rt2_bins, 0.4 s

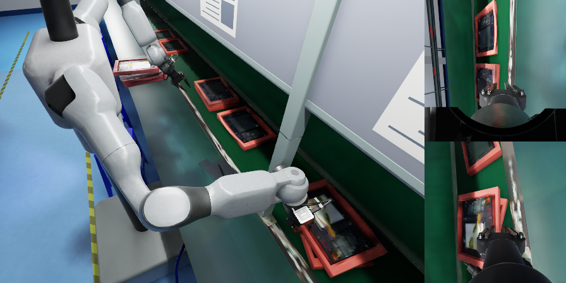R 564 -598 55, 37 -18 -91, -92 10 -39, 28. L 471 370 151, 58 -1 -82, -82 1 -58, 30. Camera 104 -787 852, 30 66 -69, 91 -42 0

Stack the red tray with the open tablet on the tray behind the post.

0 98 127 174 128 128 128 174 128 128 128 128 128 128 169
